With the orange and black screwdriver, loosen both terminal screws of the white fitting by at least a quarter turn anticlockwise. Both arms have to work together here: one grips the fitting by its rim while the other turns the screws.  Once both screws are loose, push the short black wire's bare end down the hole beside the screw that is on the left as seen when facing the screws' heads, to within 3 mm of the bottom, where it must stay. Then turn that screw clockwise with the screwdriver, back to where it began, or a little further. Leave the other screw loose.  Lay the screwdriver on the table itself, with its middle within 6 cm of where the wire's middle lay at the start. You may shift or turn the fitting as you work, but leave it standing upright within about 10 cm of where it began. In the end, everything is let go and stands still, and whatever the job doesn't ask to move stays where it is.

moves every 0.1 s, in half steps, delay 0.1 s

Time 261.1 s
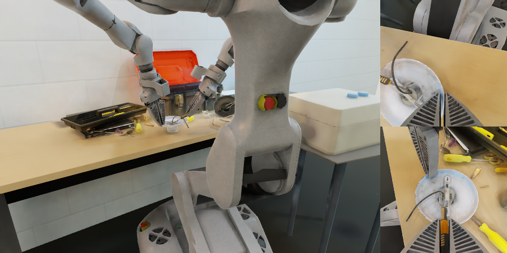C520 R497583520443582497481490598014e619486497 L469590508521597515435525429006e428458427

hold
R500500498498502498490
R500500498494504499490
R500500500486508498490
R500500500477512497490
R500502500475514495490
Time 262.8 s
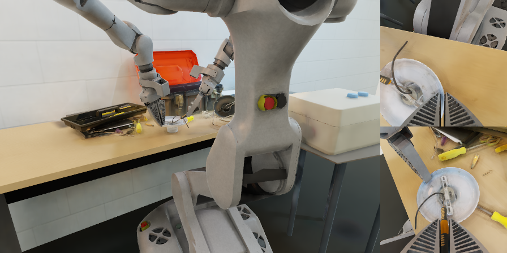C520 R497583519446582480499523597014e610488500 L469590508521597515435525429006e428458427

R500500500485508496490
R500500498477512495490
R500502498475514495490
R500502500475514495490
R500502500475512495490
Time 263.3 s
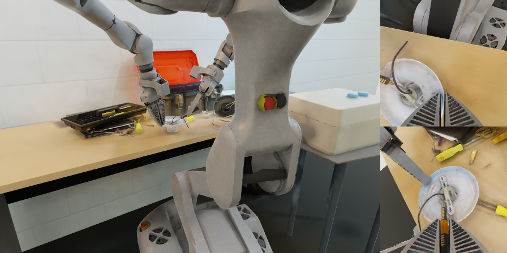C520 R497583519446579471510539591014e605490501 L469590508521597515435525429006e428458427

R500502498475512495490
R498502498484510498490
R500502498490506499490
R500502500494502499490
hold
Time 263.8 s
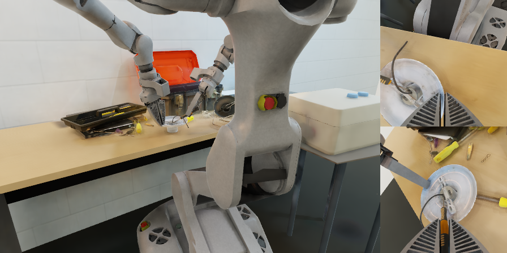C520 R497583519445576465516551585014e600492501 L469590508521597515435525429006e428458427

hold
R502504500
R504504499
R504502499
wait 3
R500502500498502500490
R500500500494504499490
R500500498485510496490
R498500498477512495490
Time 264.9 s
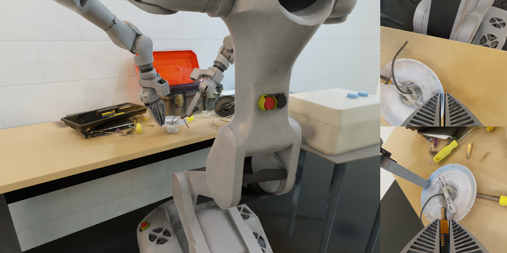C520 R497583519445575463519555581014e597494501 L469590508521597515435525429006e428458427

R498500498475514495490
R498500498475514495490
R498500498475514495490
R496500499475514495490
R496502499483510496490
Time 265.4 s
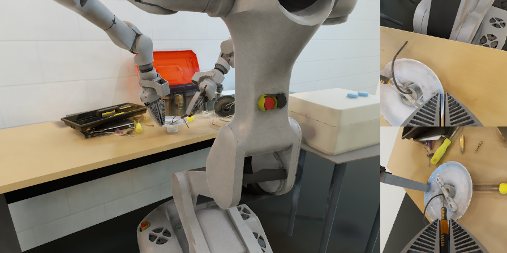C520 R497583519443568454529569566014e589498500 L469590508521597515435525429006e428458427

R496502499490506497490
R496502499
R496502499
hold
hold
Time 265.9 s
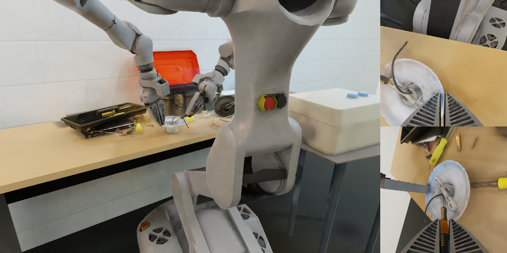C520 R497583519443566452533573560014e582501499 L469590508521597515435525429006e428458427

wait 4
R502496502
R506494503500498498490
R512492502
R513488504
R515480506
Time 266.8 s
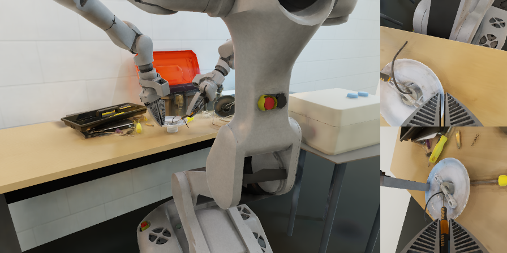C520 R498583518444566451533573560014e583500499 L469590508521597515435525429006e428458427

R518472510502502500490
R513472508e536474511
R513476518510510501490 L500500500500500500514
R516482526518516497490 L500500500500500500512
R519484520512512498490 L500500500500500500510
